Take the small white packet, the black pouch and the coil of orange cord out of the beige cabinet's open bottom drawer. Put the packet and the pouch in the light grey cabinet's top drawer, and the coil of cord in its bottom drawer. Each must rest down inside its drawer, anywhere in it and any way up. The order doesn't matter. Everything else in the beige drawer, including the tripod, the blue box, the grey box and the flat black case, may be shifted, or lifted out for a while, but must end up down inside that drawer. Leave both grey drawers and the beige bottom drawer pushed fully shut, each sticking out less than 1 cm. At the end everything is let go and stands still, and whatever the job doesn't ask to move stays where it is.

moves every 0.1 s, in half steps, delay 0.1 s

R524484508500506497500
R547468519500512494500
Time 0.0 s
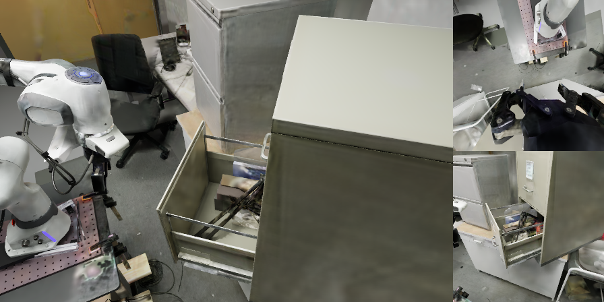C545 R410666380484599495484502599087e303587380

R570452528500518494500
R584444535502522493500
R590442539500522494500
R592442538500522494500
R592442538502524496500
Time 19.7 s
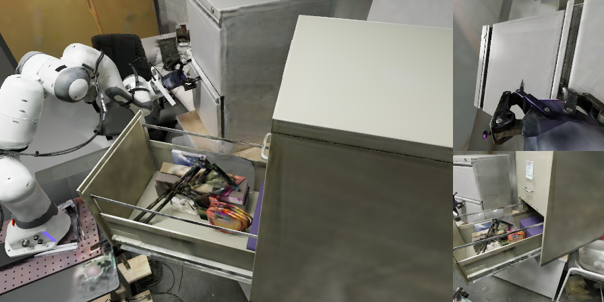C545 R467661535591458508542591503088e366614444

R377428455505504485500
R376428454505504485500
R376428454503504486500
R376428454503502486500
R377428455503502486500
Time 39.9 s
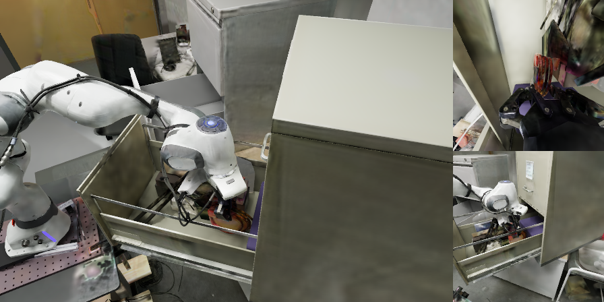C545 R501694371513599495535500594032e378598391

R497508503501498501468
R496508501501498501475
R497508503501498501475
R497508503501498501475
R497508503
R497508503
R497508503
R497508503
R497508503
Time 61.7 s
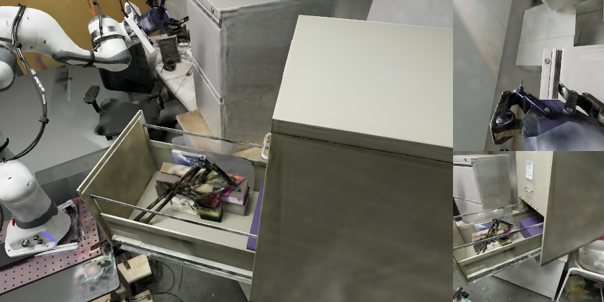C545 R465588514591459503540591509087e344587412

R513510529487498498500
R514512530487498498500
R515514525489498500500
R513516520490498501500
R511516517491498502500
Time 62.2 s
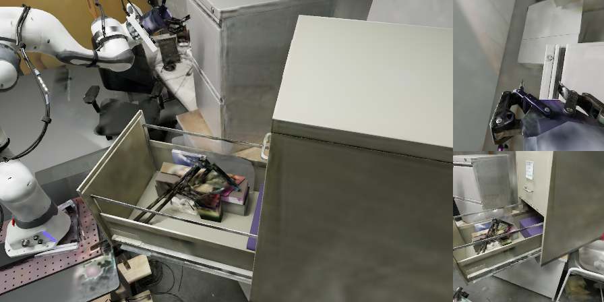C545 R466588516590457505543590506087e346587414

R508514514493500504500
R508514514493500504500
R508514512493500504500
R508514512493498504500
R507512510
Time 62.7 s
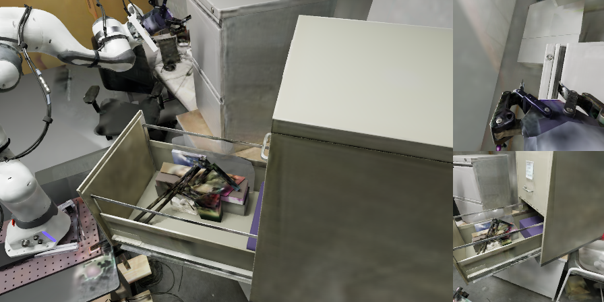C545 R466589518590457506543590504087e346588414

R504506504
hold
hold
hold
hold
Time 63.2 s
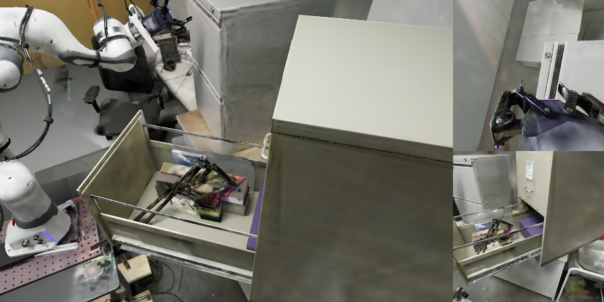C545 R467590518591458508542591502087e347588415

hold
R506500500
R511500503
R513498505
R515500508
R518500511
R518502511
R519502512
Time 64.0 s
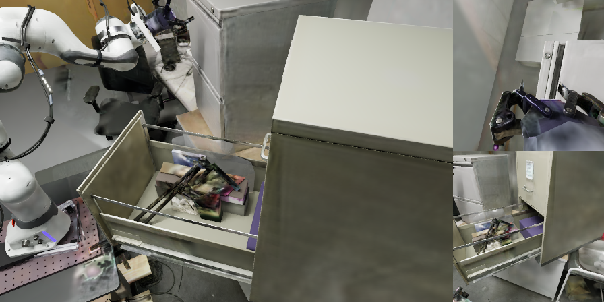C545 R469589519591459508541591503087e348588416

R519500512
R518500511
R518500511
R519500512
R516500512
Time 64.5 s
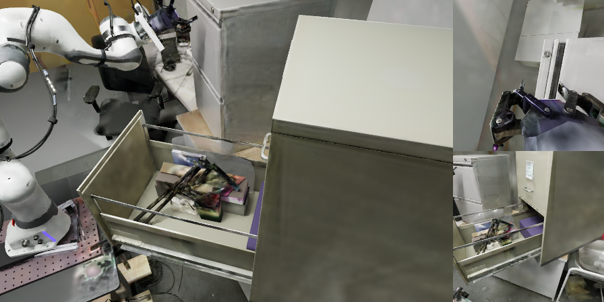C545 R472590520591459508541591503087e350589417

R518498513
R518498513
R515498511
R515498511
R515496511
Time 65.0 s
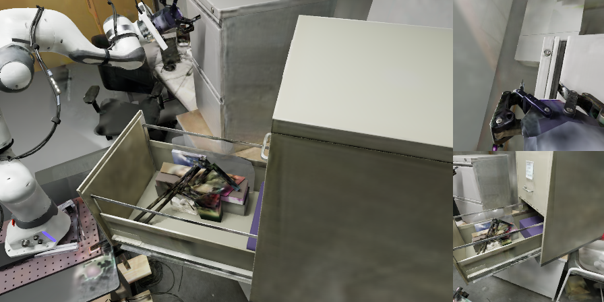C545 R475589521591459508541591503087e351590419

R516494512
R519494512
R519494512
R521496514
R521496514
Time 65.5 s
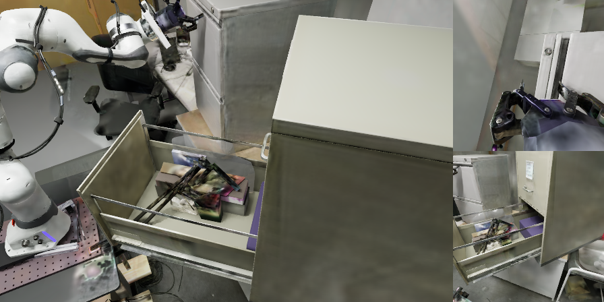C545 R478588522591459508541591503087e353592420

R519496515
R524498514
R524500514
R525502512
R524502514
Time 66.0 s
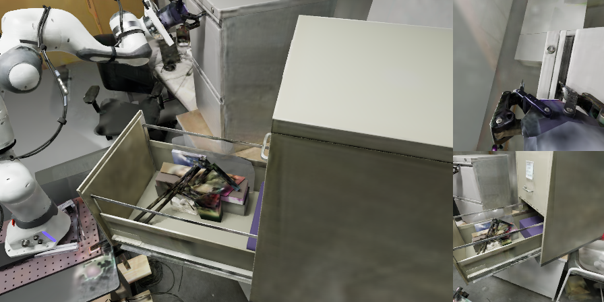C545 R480586523590458508542591502087e354593422

R528502515
R500500500
R500500500500500500500
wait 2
R497482497503500497500
R495464494503500494500
R492444491506500492500
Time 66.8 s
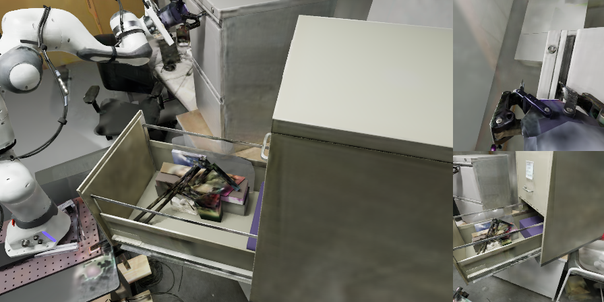C545 R480585523590458508542591502087e354593422

R488432490507500490500
R475432485507500490500
R461428481508500488500
R443428474508500488500
R425426466508500488500
R400426456508500488500
R378426447508502488500
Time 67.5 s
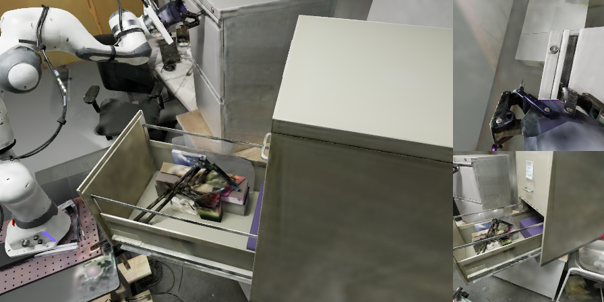C545 R478585523590458508542591502088e353591420

R386426450509502486500
R378426447509502486500
R371426442509502486500
R389426450510502488500
R380426447510502488500
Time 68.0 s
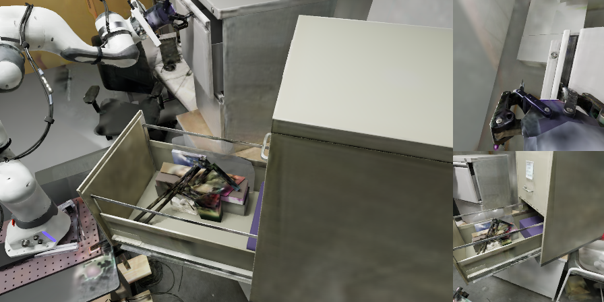C545 R467585518590458508542591501088e346587414

R372426444509502486500
R389426450509502486500
R380426447509502486500
R373428445509502486500
R389428450509502486500
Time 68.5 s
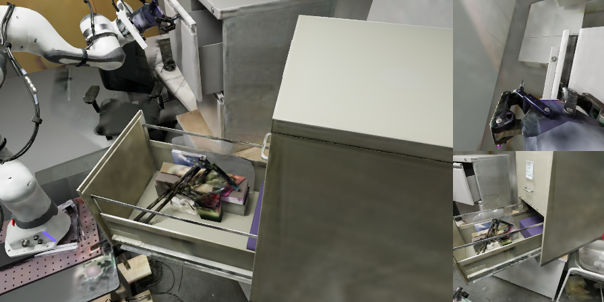C545 R456585514590458508542591502088e339585407

R380428447509502486500
R373428445506502486500
R364428441506502486500
R382428449506502486500
R376428445506502486500
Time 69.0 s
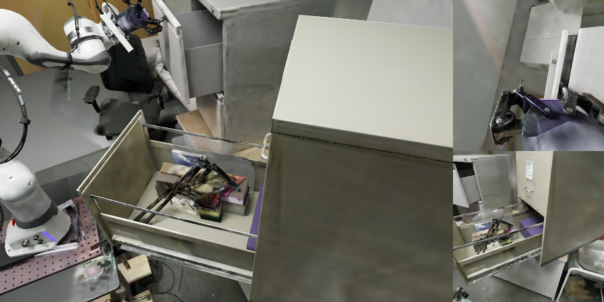C545 R444585508591458508542591503088e333583400

R372428444506502486500
R364428441505502485500
R382430449505502485500
R376430445505502485500
R372430444505502485500
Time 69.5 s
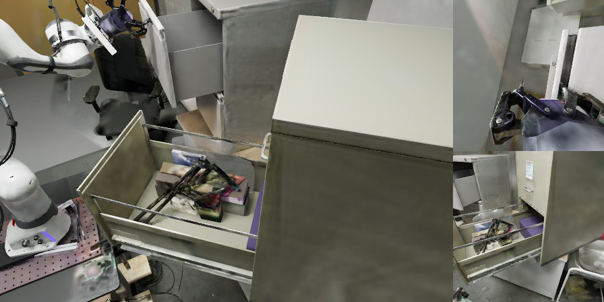C545 R432584503591458508541591504088e326582391

R372430444505504485500
R371430442505504485500
R393430452505502485500
R400430453505502485500
R407430458505502485500
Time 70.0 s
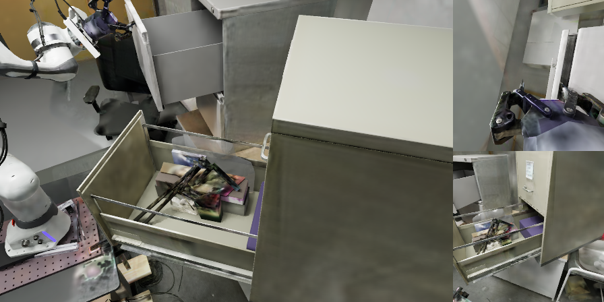C545 R420584499591458508541591504088e320583384

R418430461506504483500
R419430463506504483500
R422432463506504486500
R431432466506504486500
R431432466506504486500
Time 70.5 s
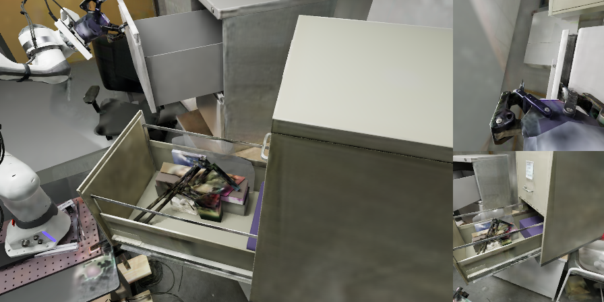C545 R415584497591458508542591504088e318583381

R431432466505502485500
R432432468505502485500
R431432466506504486500
R429432465506504486500
R431432466506504486500
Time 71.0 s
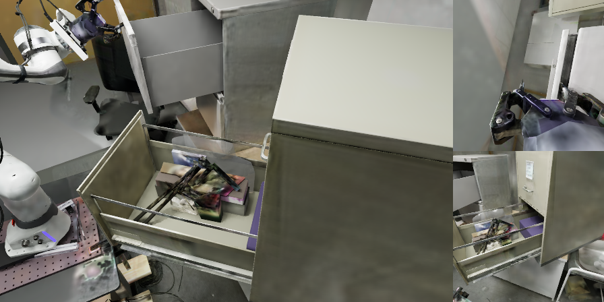C545 R413584495591458508541591504088e317584379

R435432468505504485500
R440432471505504485500
R445432472506504486500
R447432472506504486500
R449432474506504486500
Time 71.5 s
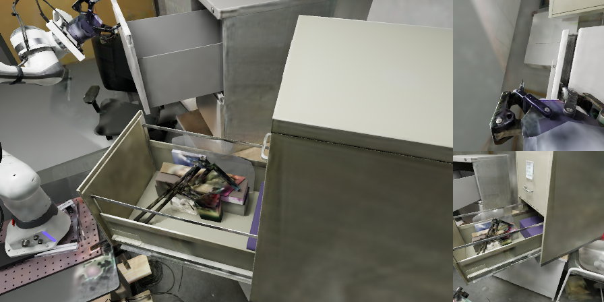C545 R411584495591458508542591504087e316584378

R449432474506504486500
R449432474506504486500
R449432474506504486500
R458452478505504487500
R469472485503502492500
R481492491503502494500
R490512495501502499500
R485524492
R478538491500502500500
R460542477
R442542464
R440548438503510506500
R444546413501518510500
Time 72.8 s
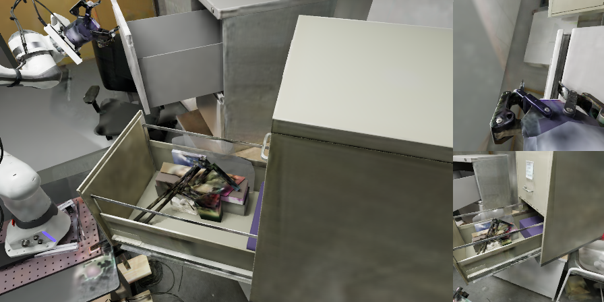C545 R405590495591459509541591502087e315585376

R467542394502524517500
R489536382503528524500
R509534377507530529500
R522534379510530532500
R530534382514528536500
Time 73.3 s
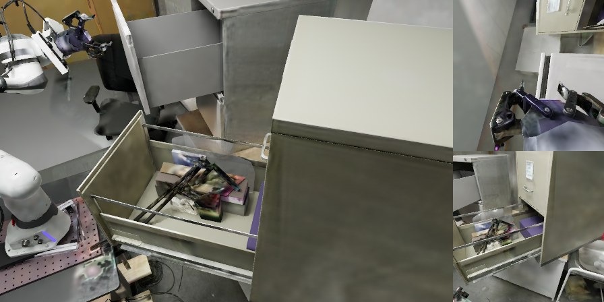C545 R404597479596474495526596500087e312587369

R536536385515528537500
R537536390517528539500
R537536395518526540500
R538536400518526540500
R538536402518524540500
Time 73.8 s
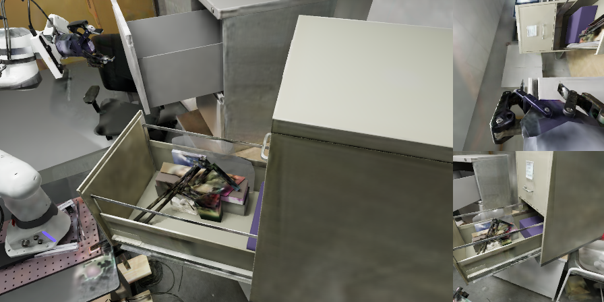C545 R412602461597498477504600508087e310589363

R541536405520524542500
R539538407520524542500
R542538410521526540500
R542540410520526539500
R545542413520528539500
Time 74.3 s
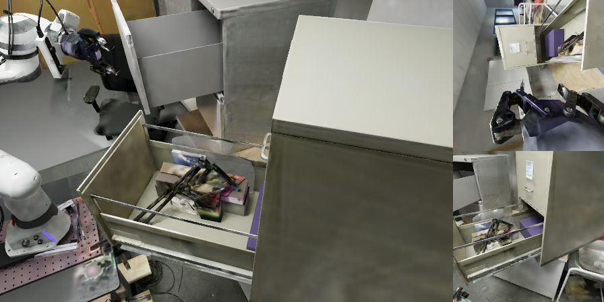C545 R421608445590524464483596522087e311590360

R545542413520528539500
R546544417521530538500
R547544421521530538500
R548546426521532538500
R550548430521532538500
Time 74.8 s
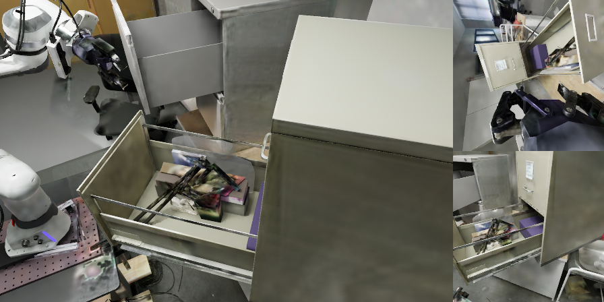C545 R431614429575548455469586540087e313589361

R552550433520534536500
R552550436520534536500
R554552437518534535500
R553552440520534533500
R553554443521536532500
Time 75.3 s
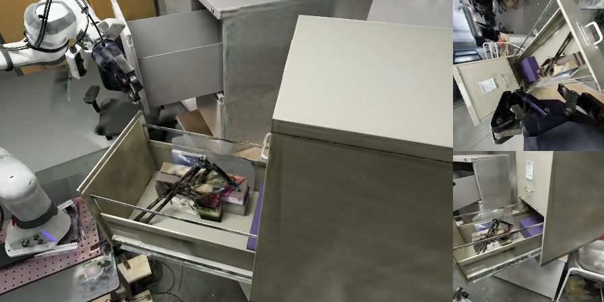C545 R442622415555567450463573558087e319586367

R553556446523536531500
R553558448524534526500
R553558451526534525500
R551562453526534522500
R551562453527536521500
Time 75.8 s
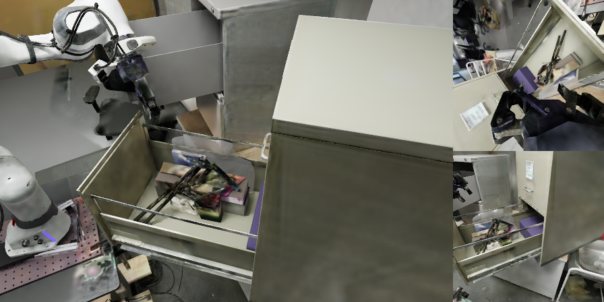C545 R453631404534582453469557576087e327584374

R551564455528536518500
R550566457528536515500
R550568460526536514500
R548570461528536512500
R548572464529536511500
